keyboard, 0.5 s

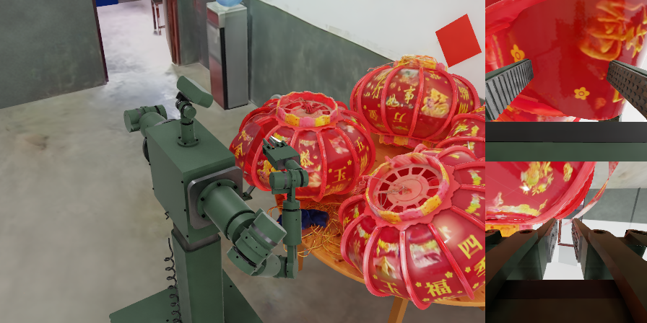R 100 927 1494, -28 17 95, -95 7 -29, 19. L 32 1180 1601, 61 -74 30, -67 -68 -30, 85. Base. Head 0 34. Camera 1298, 0 56 83, 100 0 0

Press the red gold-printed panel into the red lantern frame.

R> d17 r16 w11 i1 e1 j1 L> x1
